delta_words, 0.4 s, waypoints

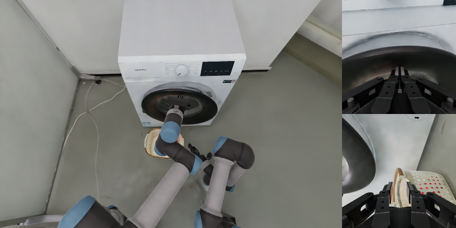R 147 1297 311, -57 17 81, 11 98 -14, 25. L 48 795 449, 18 50 85, 98 0 -21, 1. Camera 1468, 0 91 41, 100 0 0

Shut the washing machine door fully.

R right 0 tipaway 0 L right 3 down 1 away 8 ccw 1 close 1
